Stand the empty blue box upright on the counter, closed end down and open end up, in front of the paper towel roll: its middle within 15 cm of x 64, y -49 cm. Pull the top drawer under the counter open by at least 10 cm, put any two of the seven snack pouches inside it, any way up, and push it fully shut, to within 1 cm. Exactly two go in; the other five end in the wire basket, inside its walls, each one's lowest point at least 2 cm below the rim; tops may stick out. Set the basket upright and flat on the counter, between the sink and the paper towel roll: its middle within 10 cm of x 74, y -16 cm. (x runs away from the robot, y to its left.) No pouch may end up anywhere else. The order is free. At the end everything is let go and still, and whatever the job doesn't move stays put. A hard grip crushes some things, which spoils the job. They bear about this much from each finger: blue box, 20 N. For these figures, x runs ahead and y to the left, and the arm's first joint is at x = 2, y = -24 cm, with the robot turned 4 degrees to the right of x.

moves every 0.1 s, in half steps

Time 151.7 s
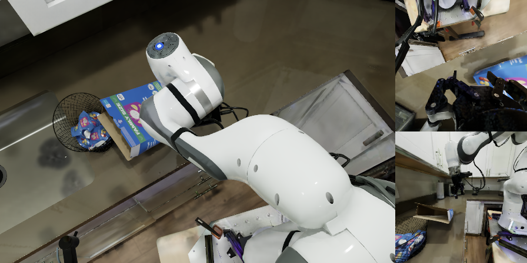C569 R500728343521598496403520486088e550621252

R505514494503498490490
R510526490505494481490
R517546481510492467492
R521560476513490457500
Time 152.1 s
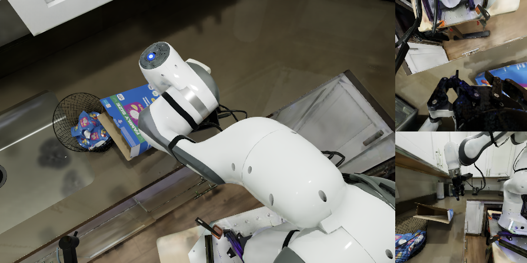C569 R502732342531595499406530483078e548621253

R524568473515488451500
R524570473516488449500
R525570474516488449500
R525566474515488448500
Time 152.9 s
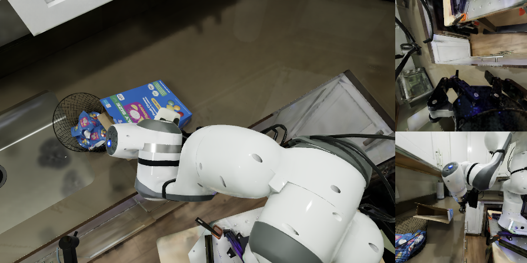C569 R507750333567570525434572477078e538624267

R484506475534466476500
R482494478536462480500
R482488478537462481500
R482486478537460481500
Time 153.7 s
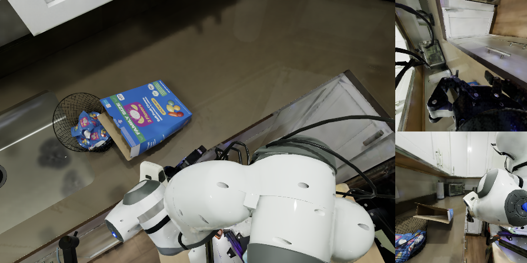C569 R500750326557543570458588481078e532625266

R453488482533456493500
R442486483532454497500
R427480486529452502500
R419476488525452507500
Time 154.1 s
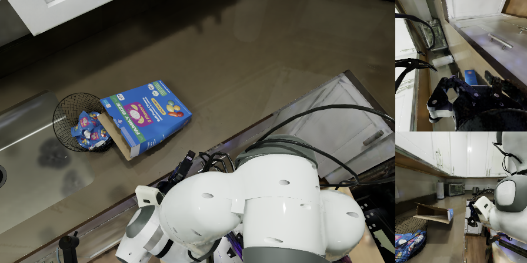C569 R491749323538531587463591483078e529626266

R412474490524450508500
R412470490523450510500
R412470490523450510500
R419472490520454510500
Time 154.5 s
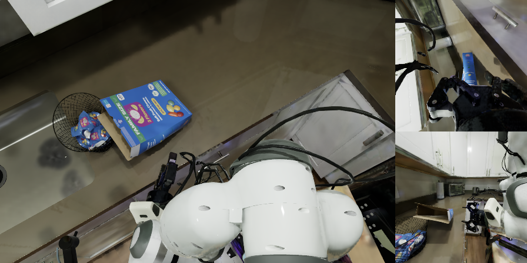C569 R477746322512524596464591482078e528626265

R439476491517464508500
R449480494515470507500
R455480493514474508500
R459482494512476507500
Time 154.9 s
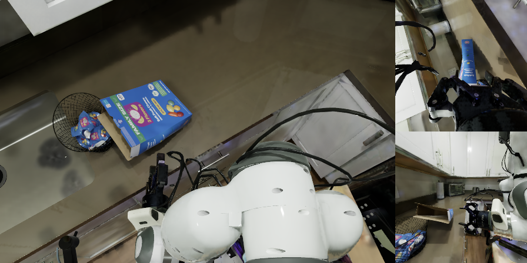C569 R468744321496519598464591481078e528626264

R466484494512480507500
R472486494511484506500
R482488497509490505500
R485490496506490505500
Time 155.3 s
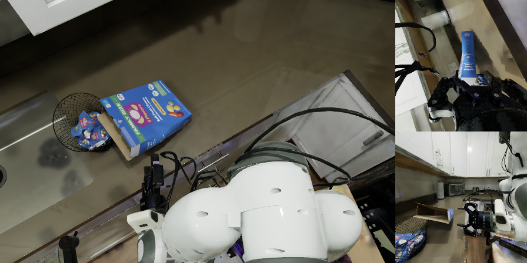C569 R464743320488516598465591481078e528626264

R484490498506490505500
R482490497508488506500
R480490497508488506500
R485492496506490505500
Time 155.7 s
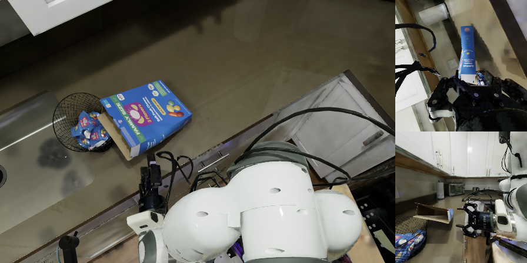C569 R461743320483515597464591480078e527626264

R491492498506494505500
R496494499505496504500
R498494499505498504500
R500494500
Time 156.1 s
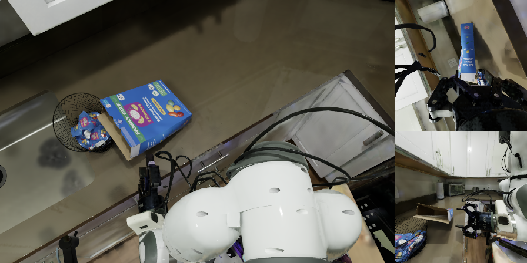C569 R461742319482514597464591480078e527626264

R500494500
hold
hold
hold
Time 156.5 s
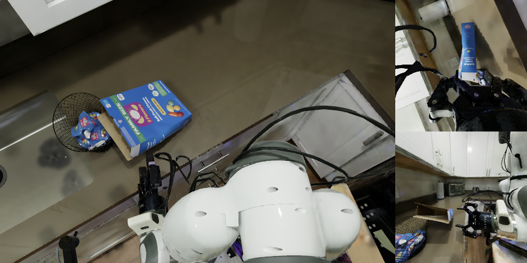C569 R461742319481512597463591481078e527627264

hold
hold
hold
R496502522
R493502542
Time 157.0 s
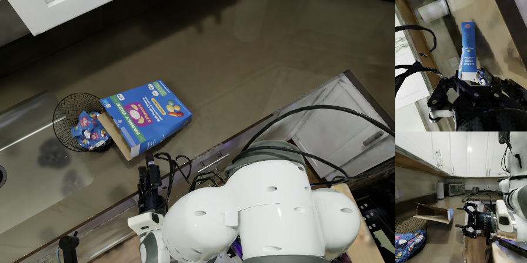C569 R460741320480511597463591482078e527627265

R491506561500500497500
R490510568
R493512555
R490516548494502498500
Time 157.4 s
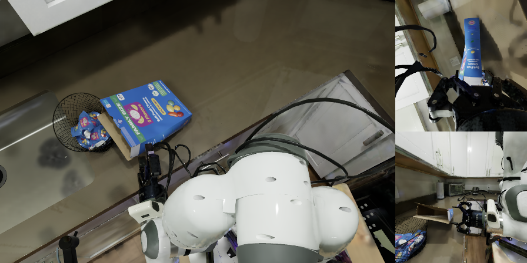C569 R459741328479509597464592484078e526627268

R488516541494502498500
R487516540494502498500
R489514534494502498500
R490514533493502499500
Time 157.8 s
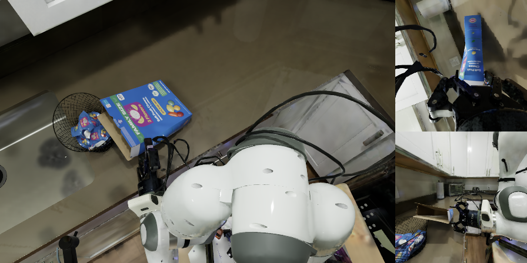C569 R458742332479509597463592484078e525628271

R491514528494502498500
R491512528494504498500
R491512531492504497500
R491512531492502497500
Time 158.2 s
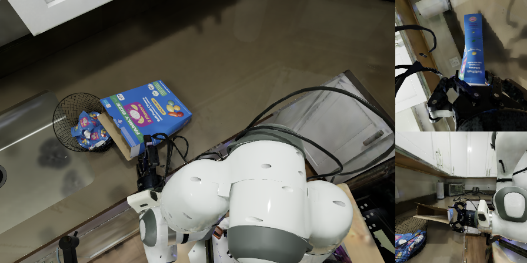C569 R458742335479509597463592484078e525629272

R492512527492502497500
R494512521492502497500
R495510514492502497500
R494510511492502497500
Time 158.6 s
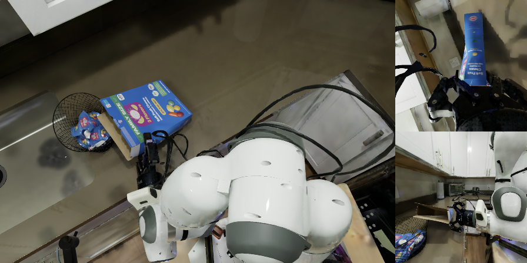C569 R458742336480509597463591484078e525629273

R494510511492502497500
R494510511492502497500
R494506511495502496500
R497502508
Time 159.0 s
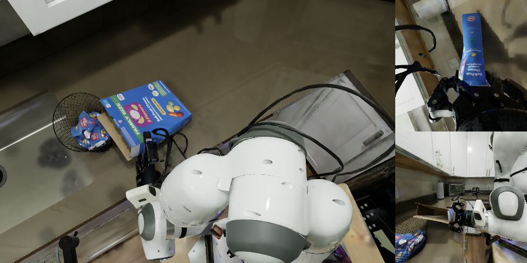C569 R457743337480511597463591482078e525629274

R498500503
hold
hold
hold
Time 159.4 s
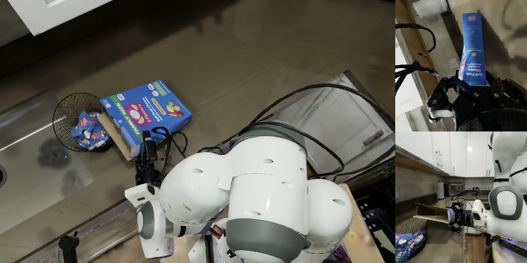C569 R457744338481512597464592482078e525629274

hold
R501500498500500500482
R501500498500500500482
R501500498500500500485
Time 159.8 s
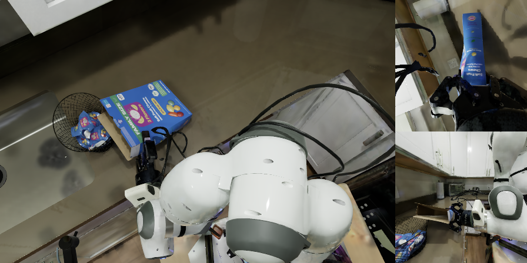C569 R457744338481512597464592482062e525629274

hold
hold
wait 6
R501492498505500496500
R501486498509500492500
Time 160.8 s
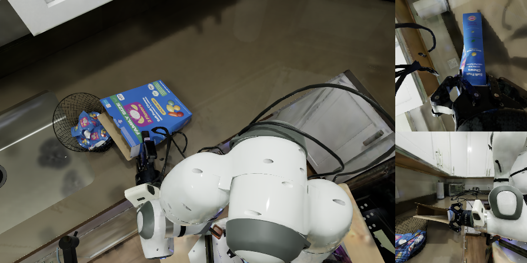C569 R457744338481512597465592482060e525629274

R500478497513500490500
R500472497517500488500
R500468497520500487500
R500466497521502486500
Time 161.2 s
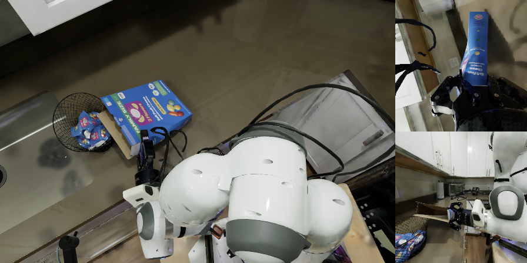C569 R457741338481508598471595486060e525629274

R501468496521502486500
R499468494521502486500
R499468494520502487500
R499468494520502487500
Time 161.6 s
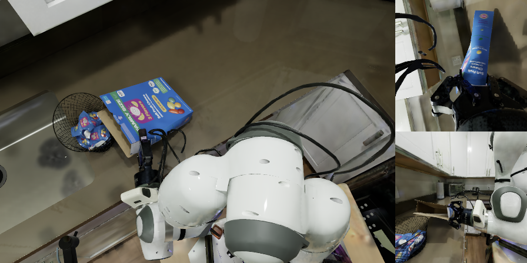C569 R457738338481502598478597494060e524629274

R501466496520502487500
R500468497520502487500
R500474497516502492500
R501480496514502495500
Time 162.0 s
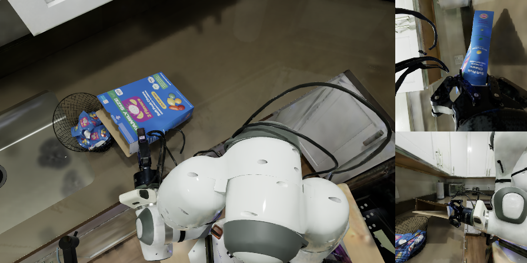C569 R457735338482498598484599499060e524630274

R500486497510502497500
R500488497508502499500
R500488497507502501500
R500486497507502501500
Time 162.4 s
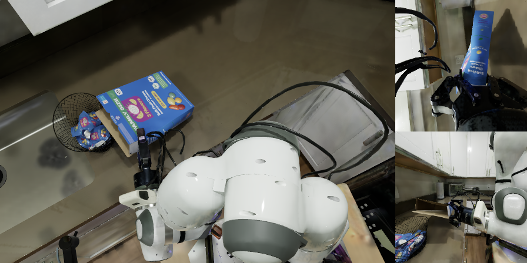C569 R457734337482496598485599501060e523630274

R500490497
R502494501
hold
hold
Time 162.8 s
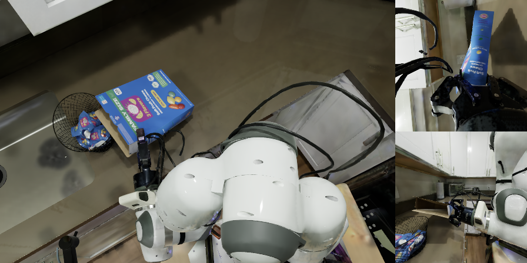C569 R457733337482494598485599503060e523630274

hold
hold
hold
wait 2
R516496522500506500500
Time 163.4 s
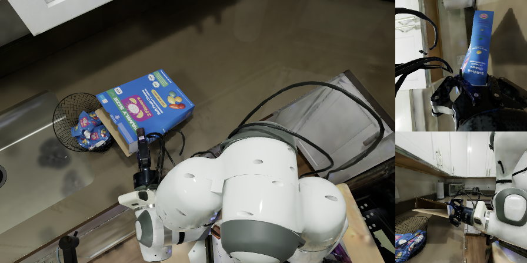C569 R457733338483494598485599503060e522630274

R531492544500512500500
R547488567500518500500
R554484580500522500500
R552482576500520500500
